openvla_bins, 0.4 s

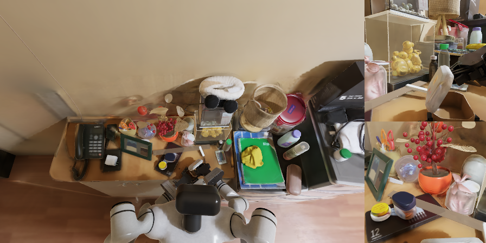R 85 240 1127, -52 -38 77, 79 -55 26, 0. L 65 290 1159, 71 -54 44, 69 66 -31, 60. Camera 1190, 0 -42 -91

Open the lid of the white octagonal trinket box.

125 124 129 128 128 128 0 128 128 128 128 128 128 73
